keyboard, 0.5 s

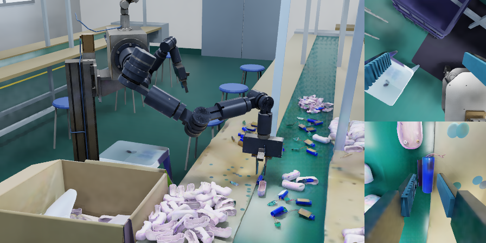R 333 808 1595, 0 100 1, -94 -1 33, 25. L 15 699 2517, 27 96 8, 23 2 -97, 91. Base. Camera 852, 0 34 94, 100 0 0

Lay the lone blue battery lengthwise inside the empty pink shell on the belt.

R> a1 f1 w5
